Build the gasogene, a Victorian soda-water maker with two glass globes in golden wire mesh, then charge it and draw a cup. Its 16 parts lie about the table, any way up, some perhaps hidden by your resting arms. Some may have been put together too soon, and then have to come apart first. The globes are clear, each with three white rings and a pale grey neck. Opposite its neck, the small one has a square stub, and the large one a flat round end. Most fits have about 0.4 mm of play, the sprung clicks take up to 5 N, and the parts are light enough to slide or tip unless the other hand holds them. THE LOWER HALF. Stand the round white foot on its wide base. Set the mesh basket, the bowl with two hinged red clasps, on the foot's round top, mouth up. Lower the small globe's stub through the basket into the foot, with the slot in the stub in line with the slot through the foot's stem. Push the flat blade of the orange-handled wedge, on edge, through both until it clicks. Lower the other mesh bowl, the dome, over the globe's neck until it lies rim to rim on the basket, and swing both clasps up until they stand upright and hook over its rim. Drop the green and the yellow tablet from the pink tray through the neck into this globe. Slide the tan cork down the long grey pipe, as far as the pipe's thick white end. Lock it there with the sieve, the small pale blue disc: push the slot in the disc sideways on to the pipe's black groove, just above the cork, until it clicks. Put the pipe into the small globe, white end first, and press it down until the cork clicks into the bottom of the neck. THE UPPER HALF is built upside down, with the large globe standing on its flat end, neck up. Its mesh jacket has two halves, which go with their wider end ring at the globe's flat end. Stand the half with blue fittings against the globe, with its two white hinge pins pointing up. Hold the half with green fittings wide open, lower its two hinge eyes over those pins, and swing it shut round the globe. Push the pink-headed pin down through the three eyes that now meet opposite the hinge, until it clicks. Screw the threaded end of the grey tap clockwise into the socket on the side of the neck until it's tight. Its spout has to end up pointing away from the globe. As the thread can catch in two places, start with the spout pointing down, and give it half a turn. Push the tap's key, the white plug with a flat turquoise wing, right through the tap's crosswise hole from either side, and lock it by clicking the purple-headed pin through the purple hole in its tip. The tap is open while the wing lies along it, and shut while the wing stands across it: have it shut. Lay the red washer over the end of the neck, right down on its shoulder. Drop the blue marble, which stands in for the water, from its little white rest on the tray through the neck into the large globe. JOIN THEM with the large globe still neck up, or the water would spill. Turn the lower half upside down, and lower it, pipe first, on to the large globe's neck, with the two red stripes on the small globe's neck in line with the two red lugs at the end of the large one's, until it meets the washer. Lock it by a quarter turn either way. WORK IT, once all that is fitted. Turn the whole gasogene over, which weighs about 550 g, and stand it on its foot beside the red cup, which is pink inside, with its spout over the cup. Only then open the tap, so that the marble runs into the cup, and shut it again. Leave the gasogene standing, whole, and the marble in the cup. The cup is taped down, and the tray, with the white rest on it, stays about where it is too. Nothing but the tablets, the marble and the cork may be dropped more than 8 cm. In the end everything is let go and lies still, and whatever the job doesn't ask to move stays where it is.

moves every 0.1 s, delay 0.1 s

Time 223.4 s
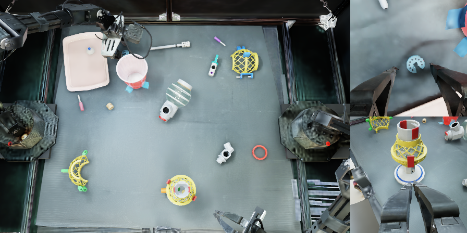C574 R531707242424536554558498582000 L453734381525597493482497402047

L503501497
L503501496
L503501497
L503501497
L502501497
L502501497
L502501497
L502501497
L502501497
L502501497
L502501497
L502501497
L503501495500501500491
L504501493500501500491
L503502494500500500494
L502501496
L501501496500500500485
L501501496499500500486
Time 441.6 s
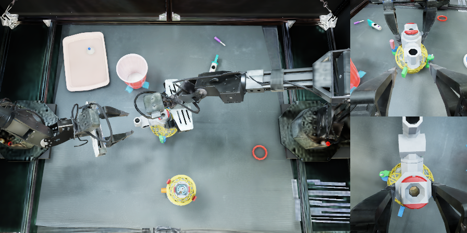C574 R493708311453588490473497596046 L469702305591535524527496404044

R500495500500485500490
R499495501499476500490
R498495503498471500490
R498496503498467500490
R498495503498467500490
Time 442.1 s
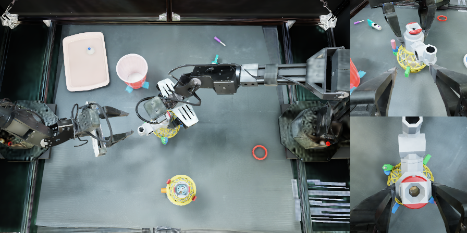C574 R494708310461588473437496578046 L469702305591535524527496404044

R499495502498466500490
R500496502497465500490
R500496502498465500490
R500495503498465500490
R501496502498466500490
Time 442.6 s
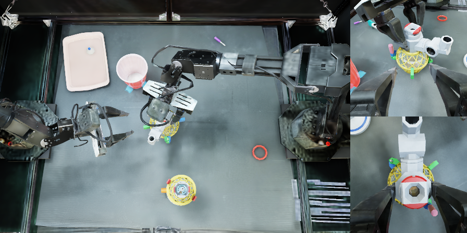C574 R493708310479588457407496538046 L469702305591535524527497404044

R502496503499467499490
R502497504499475499490
R501499504500482499490
R500500503500490500490
R500501503500495500490
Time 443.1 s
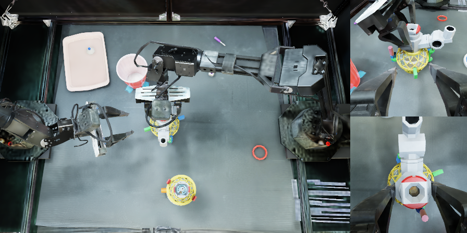C574 R493708310499587451400497498046 L469702305591535524527497404044

R500501502
hold
hold
hold
hold
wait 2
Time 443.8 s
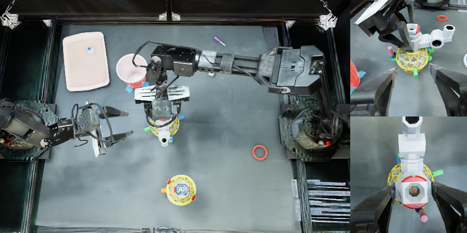C574 R493708310500587451400497496046 L469702305591535524527497404044

hold
R500500501500500500514
R500500501500500500513
R500500501500500500512
R500496500
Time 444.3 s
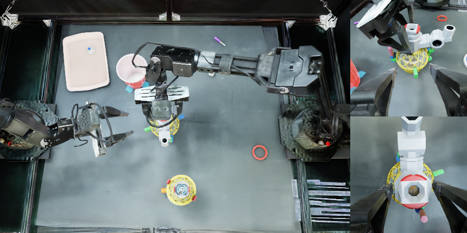C574 R493709310500587451400498495057 L469702305591535524527497404044

R500493502
R499490504
R499480509
R499472514
R499470516
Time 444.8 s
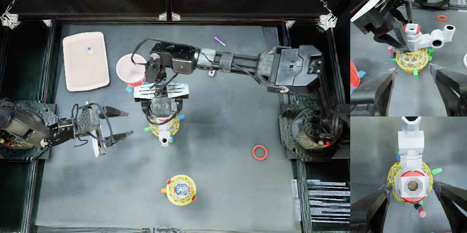C574 R493706312500587451400497494058 L469702305591535524527497404044

R500471516
R500481509
R501491504
R500496501
R500497500
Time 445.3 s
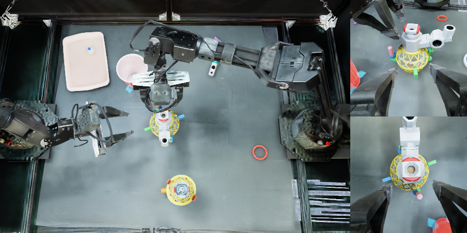C574 R493698316500587451400497495058 L469702305591535524527497404044

R500498500
hold
hold
hold
hold
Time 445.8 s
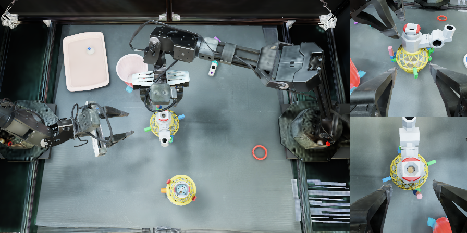C574 R493698316500587451400497495058 L469702305591535524527497404044

R504501503502501500481
R507503506503502500481
R515506514506504499489
R522506521509505499500
R527508526511506499500
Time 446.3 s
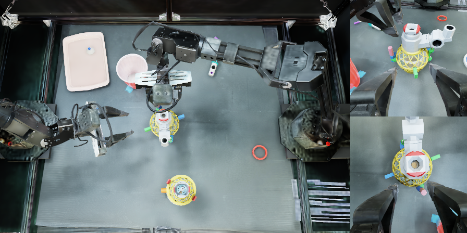C574 R496700320500590457400499499040 L469702305591535524527497404044

R529509529513507499500
R531511529513507498500
R532512529513507498500
R525509521510505498500
R525509521510505498500
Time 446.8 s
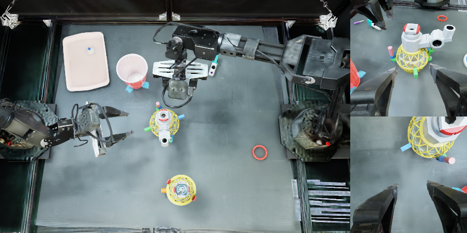C574 R507705333498596474400500509040 L469702305591535524527497404044

R527511523511506498500
R524509521510505499500
R526510523510505499500
R529512525511506498500
R525510521510505498500
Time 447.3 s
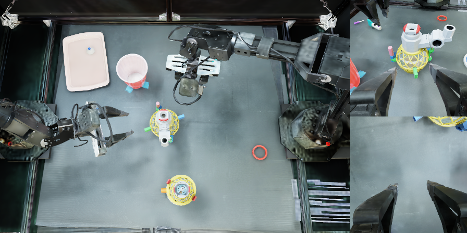C574 R517709342498599489402500518040 L469702305591535524527497404044

R526511523510505498500
R527512523511505498500
R526511521510505498500
R523510518508504498500
R519509515507503498500
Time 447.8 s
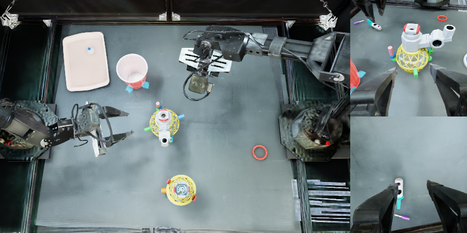C574 R526713351500600503404499526040 L469702305591535524527497404044

R518508514506503498500
R516507511505502498500
R514506509504501498500
R511505506503501498500
R510505505503501499500
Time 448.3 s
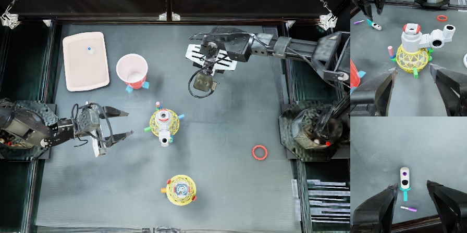C574 R531715356502599510405498530040 L469702305591535524527497404044

R510505505503501499500
R511505505503501499500
R511504506503501499500
R509504504
R507503502
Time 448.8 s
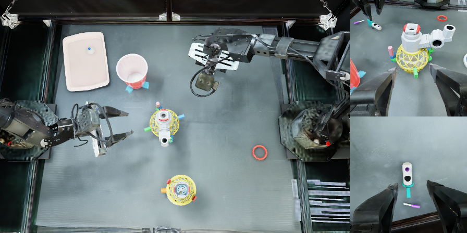C574 R533716359502599514405497533040 L469702305591535524527497404044

R505503500
R505503500
R506503499
R505503499
R503502500
R502501500
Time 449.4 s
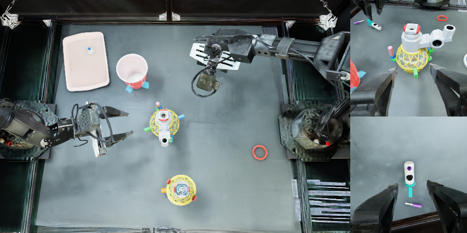C574 R534717359502599514405498532040 L469702305591535524527497404044

R502501500
hold
hold
hold
R502504500502499503500
R504508501503498507500
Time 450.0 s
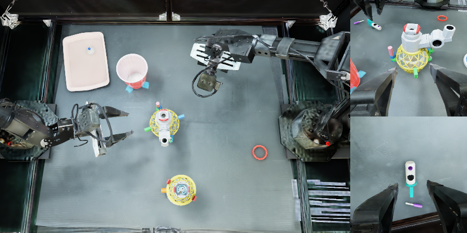C574 R535717359502599515405497532040 L469702305591535524527497404044

R503506501503499505500
R502503501
R501505500
R500507500
R499513501
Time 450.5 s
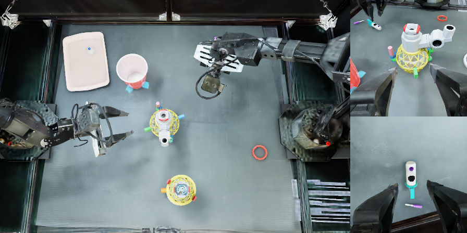C574 R535719359497598518405491531040 L469702305591535524527497404044

R500519502
R501523501
R501522502
R501517501
R502516500
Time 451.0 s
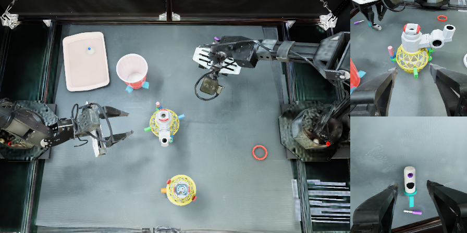C574 R535724360496598518405490531040 L469702305591535524527497404044

R502514500
R503515501
R502511500
R503511500
R502512500
